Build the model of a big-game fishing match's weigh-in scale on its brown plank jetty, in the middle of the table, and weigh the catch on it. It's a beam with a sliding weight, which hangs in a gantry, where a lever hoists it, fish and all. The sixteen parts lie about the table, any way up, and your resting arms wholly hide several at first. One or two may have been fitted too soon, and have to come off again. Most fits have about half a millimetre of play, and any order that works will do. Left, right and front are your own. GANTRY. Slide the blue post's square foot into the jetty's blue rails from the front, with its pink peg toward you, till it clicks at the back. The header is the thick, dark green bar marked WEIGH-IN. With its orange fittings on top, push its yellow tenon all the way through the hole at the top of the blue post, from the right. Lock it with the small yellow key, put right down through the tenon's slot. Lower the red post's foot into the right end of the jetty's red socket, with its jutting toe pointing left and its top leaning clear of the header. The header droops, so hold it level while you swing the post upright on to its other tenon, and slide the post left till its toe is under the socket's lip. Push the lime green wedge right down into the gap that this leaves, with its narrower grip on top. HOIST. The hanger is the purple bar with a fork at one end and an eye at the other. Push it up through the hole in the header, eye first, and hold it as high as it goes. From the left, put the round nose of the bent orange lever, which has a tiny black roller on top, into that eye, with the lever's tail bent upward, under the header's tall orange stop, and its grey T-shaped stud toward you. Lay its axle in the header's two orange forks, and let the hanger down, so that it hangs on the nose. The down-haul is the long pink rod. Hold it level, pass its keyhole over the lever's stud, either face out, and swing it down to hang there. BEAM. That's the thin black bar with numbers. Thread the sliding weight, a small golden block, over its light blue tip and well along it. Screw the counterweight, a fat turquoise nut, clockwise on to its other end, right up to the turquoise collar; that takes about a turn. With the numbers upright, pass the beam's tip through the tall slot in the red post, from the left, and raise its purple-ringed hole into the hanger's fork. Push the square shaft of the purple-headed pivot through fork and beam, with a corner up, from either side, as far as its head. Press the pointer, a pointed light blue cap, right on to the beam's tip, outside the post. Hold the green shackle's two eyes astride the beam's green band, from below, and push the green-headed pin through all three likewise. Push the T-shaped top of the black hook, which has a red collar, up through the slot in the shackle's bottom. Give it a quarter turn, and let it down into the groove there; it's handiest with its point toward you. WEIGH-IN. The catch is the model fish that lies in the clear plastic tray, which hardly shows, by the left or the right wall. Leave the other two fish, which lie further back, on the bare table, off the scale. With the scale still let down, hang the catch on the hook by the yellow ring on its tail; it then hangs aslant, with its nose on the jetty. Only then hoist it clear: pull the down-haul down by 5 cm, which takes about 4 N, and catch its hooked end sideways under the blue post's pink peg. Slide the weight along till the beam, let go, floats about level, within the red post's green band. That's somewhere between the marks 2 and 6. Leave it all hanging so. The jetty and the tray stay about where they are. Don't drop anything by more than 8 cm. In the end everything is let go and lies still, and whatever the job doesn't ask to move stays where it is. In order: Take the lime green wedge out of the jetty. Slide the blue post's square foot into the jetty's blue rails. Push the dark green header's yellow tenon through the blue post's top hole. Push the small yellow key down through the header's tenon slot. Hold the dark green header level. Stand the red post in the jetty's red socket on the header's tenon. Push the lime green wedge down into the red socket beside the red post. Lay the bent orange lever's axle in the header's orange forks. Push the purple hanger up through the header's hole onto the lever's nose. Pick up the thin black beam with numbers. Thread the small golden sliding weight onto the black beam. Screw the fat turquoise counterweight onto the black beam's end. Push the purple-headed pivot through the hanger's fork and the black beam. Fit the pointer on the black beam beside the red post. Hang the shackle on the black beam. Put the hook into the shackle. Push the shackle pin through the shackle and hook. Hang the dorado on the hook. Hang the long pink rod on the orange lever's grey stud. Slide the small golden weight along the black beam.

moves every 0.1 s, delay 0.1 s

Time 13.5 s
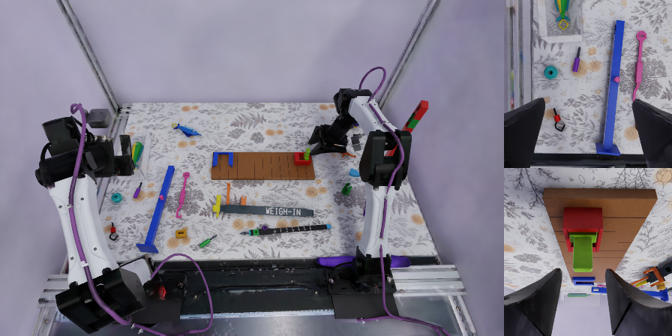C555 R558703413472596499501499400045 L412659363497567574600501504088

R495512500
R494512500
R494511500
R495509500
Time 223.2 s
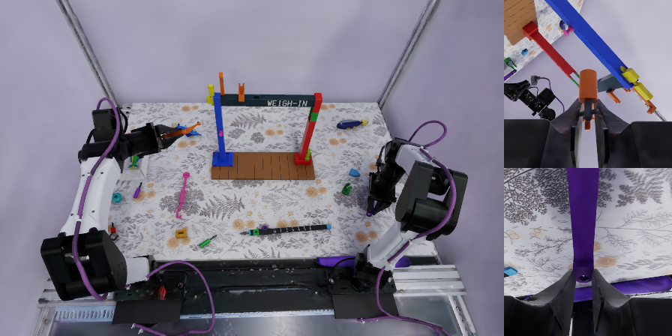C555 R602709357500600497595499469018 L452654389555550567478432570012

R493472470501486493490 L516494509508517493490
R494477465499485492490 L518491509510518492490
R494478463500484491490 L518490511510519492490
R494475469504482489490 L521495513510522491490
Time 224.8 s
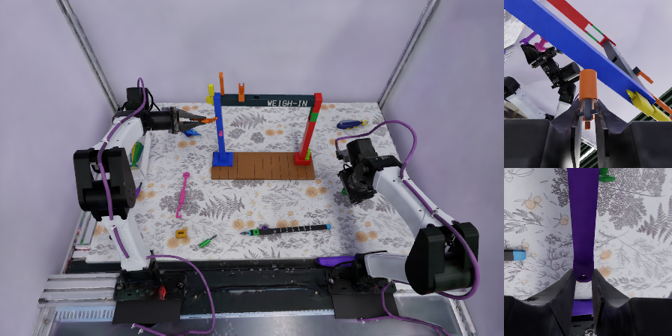C555 R583700364512592537594478524018 L466659406591525532500422562012

R466494549523494501490 L502495493499504497490
R464492547523495502490 L501497496499502497490
R461490546524495503490 L500500498
R471489537520498503490
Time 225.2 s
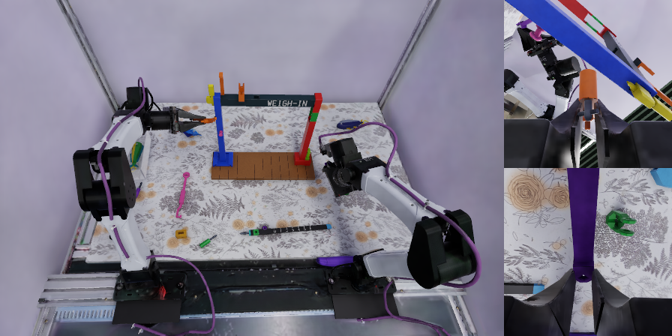C555 R572702373506586550592475531018 L467657404593522529499422562012

R470488534520498505490 L500502500
R466486532520497506490 L500503500
R457486533521495506490 L500503500
R465486529518497506490 L500503500
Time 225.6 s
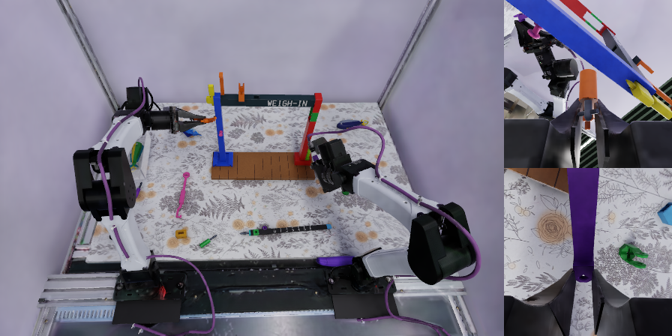C555 R562701379499580560590475535018 L467657404593522529499422563012

R464485527518498507490
R462483525519498508490
R452482524520496509490
R461483521517497508490
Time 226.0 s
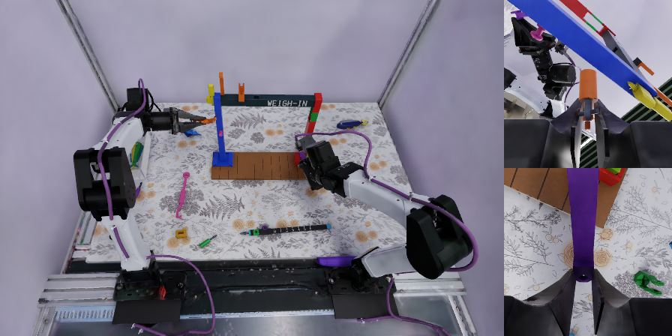C555 R551701382491574567589475539018 L467658404593522529498423563012

R461481520518498510490
R460479518518498511490
R451478515519496513490
R460479514516498511490
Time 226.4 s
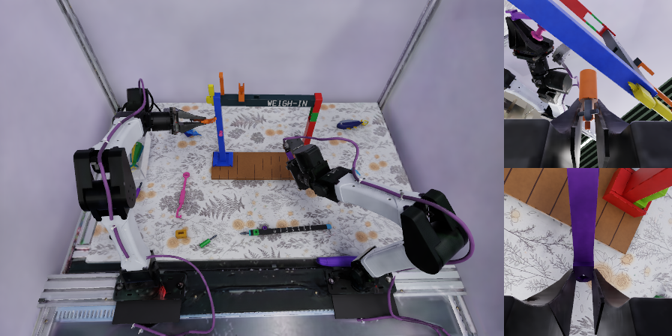C555 R540700384482567572587477544018 L467658404593522529498423563012

R460477512517498513490
R458475510517498514490
R450474506518497516490
R459475506515498514490
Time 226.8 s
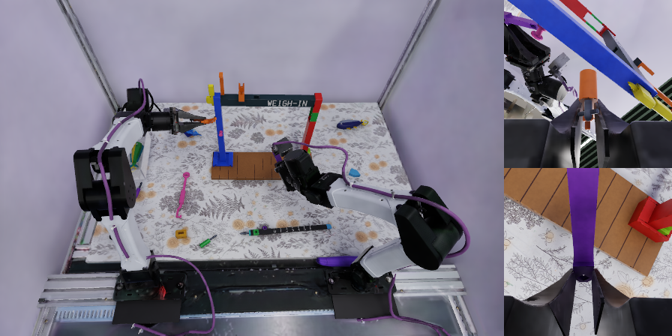C555 R529699383472559576585479548018 L467658404593522529498423563012

R460470511516501516490
R459466515518503517490
R455464516519503518490
R456459525522507519490
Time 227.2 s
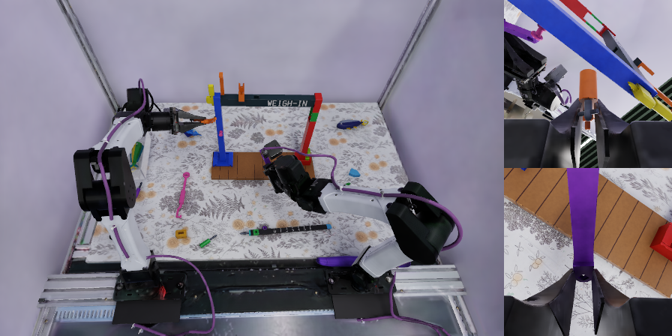C555 R518698383465551579585481550018 L467658404593522529498423563012

R461450536524511520490
R469447538523513519490
R473441544525516520490
R478439547525519521490
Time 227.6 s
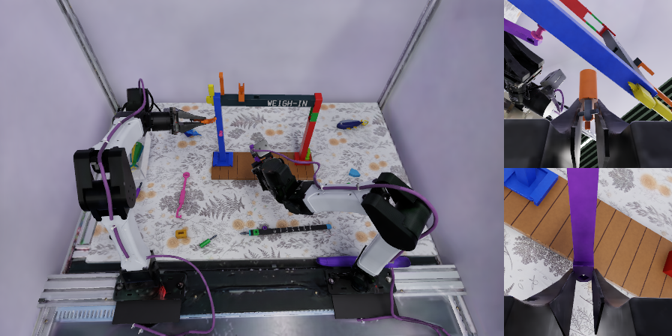C555 R510696390468538587589481542018 L467658404593522529498423563012

R483445539521516518490
R487449538521517518490
R492451535521518518490
R493454531519516517490
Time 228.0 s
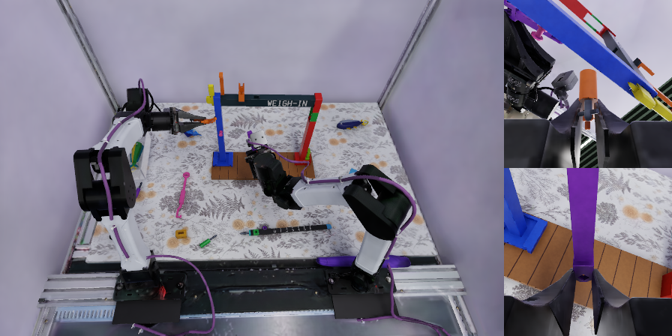C555 R506690400477524594595484527018 L467658404593522529498423563012

R496457530518517517490
R499457527518517517490
R499457527518517517490
R499462519515513515490
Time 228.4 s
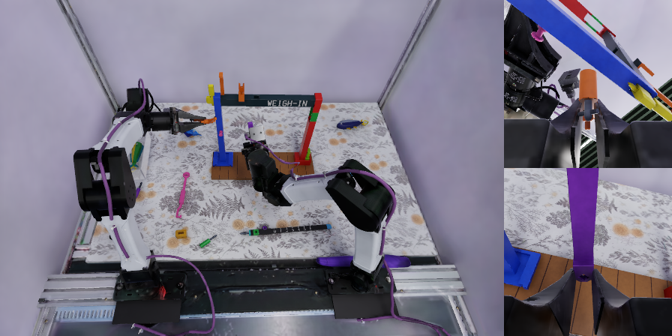C555 R505687407488513598598489514018 L467658404593522529499423563012

R501461513512510513490
R501459509511508512490
R499457508510506511490
R499458507509505510490
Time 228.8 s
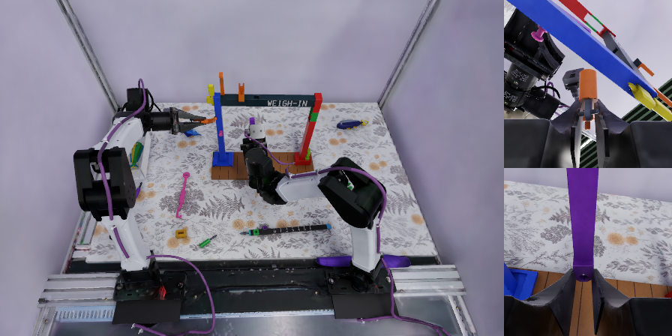C555 R505685409493508599599492507018 L467658404593522529499423563012

R499460506508505509490
R499459506508505509490
R500460505508504509490
R500464504507504508490
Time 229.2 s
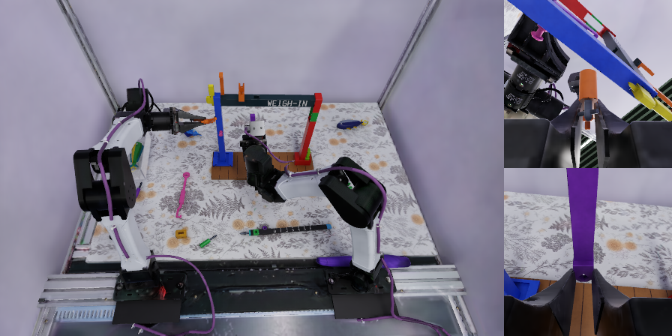C555 R505682410495506600600494505018 L467658404593522529499423563012

R501467503507503507490
R500467503507503507490
R500467503507503508490
R500467503507503508490
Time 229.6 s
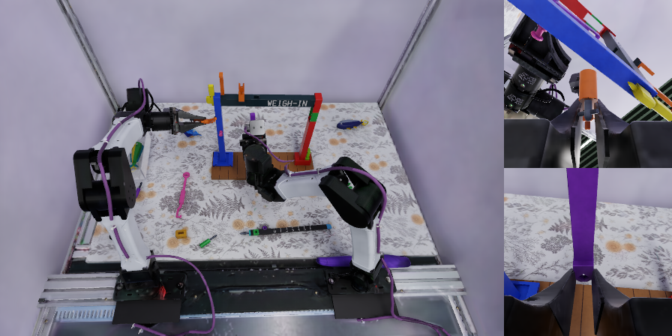C555 R505682410495507600600494505018 L467658404593522529499423563012

R500467503507503508490
R500469503506502508490
R500474501505501507490
R500481500504501505490
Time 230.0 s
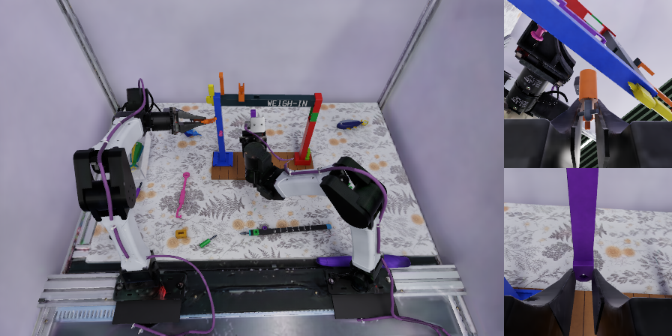C555 R505676411497503600600497503018 L467658404593522529499423563012

R500490500503500503490
hold
R499504500
R499506499
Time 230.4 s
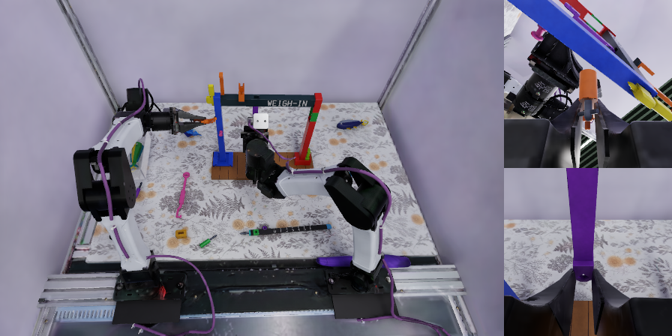C555 R505672411498499600600502502018 L467658404593522529499423563012

R499507499
R499506499
R499506499
R499506499
R499506499
R500506499
R500506500
R500506500
R500506499
R500506499
R500505500
R500503500
R499502500
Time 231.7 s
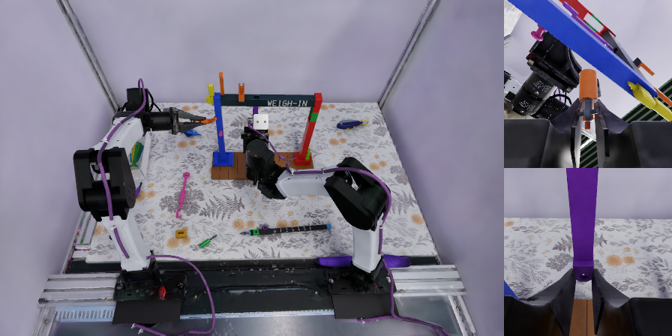C555 R506673411498500600600501502018 L467658404593522529499422563012

R499502500
R500501502500501501490
R501500504
R501500503
R501499503
R501499503
R501499503
R500499503
R500499503
R500499502
R500498502
R499497502
R499497501
R499497501
R499497501
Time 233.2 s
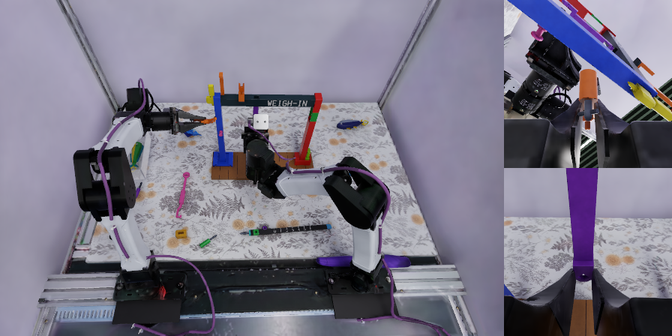C555 R506673412498500600600501502018 L467658404593522529499422563012

R499497500
hold
hold
hold
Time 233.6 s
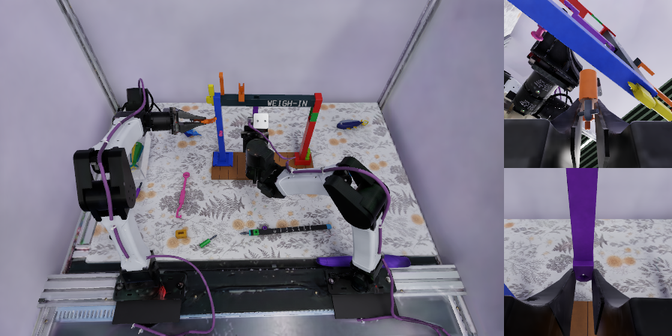C555 R505673412498500600600501502018 L467658404593522529499422563012

hold
R500498500
R500497500
R500496500
R500495500
R500494500
R500493500
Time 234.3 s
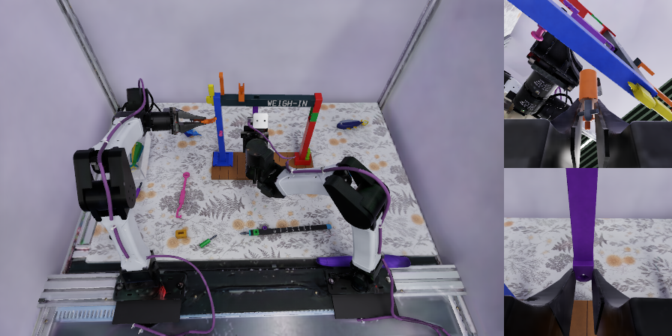C555 R505673412498500600600501502018 L467658404593522529499422563012

R501493500
R501492500
R501491499
R501490499501500502490
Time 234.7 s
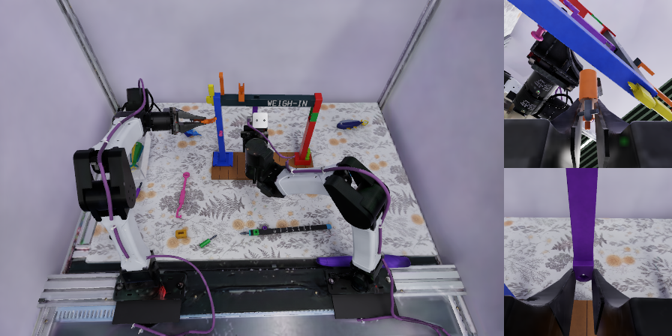C555 R505673412498501600600500502018 L467658404593522529499422563012

R501489499
R501489499
R501489499
R501488499502500502490
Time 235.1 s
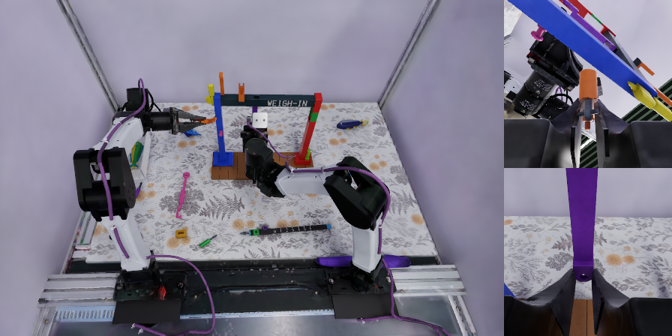C555 R505673412498501600600500502018 L467658404593522529499422563012

R501488499502500502490
R501488499
R501489499
R501490500
R501494500
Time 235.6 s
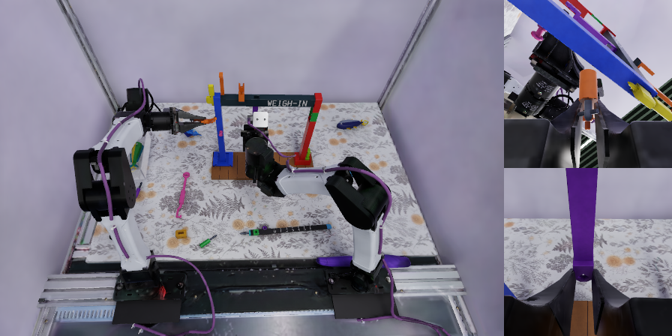C555 R505671412498500600600502502018 L467658404593522529499422563012

R501498500
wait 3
R501498500
R501495500
R500494500
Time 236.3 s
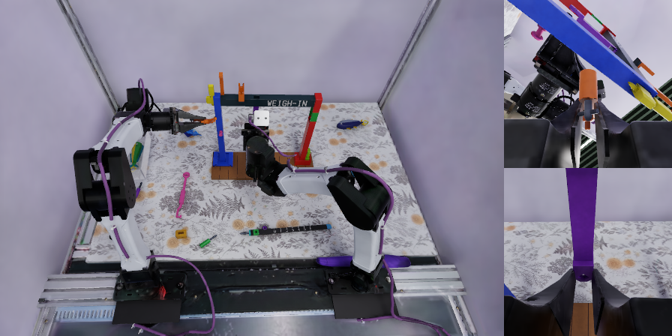C555 R505670412499500600600502501018 L467658404593522529499422563012

R500492500
R500491500
R500493500
R500493500
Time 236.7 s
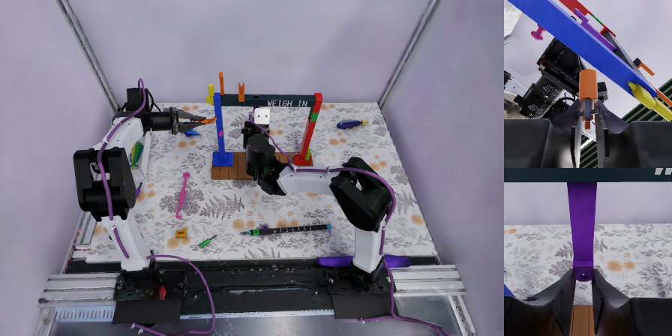C555 R505667412499499600600503501018 L467658404593522529499422563012

R500493500
R500495500
R500493500
R500493500
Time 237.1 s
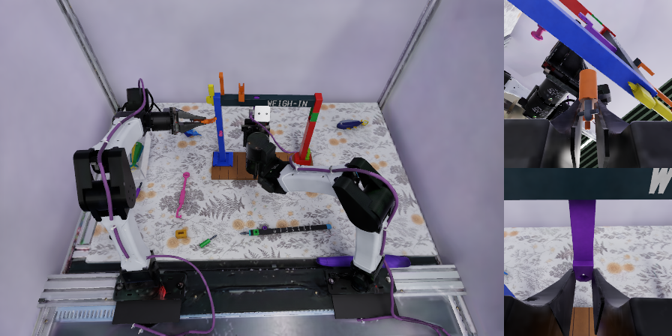C555 R505665412499499600600503502018 L467658404593522529499422563012

R500493500
R500492499
R500491499
R500492499
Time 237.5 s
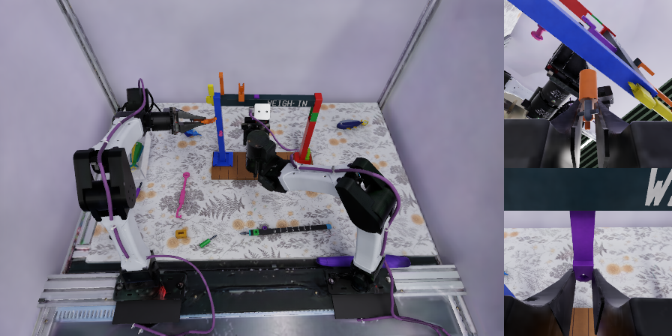C555 R506663412498499600600503502018 L467658404593522529499422563012

R500492500
R500491500
R500492500
R500491500
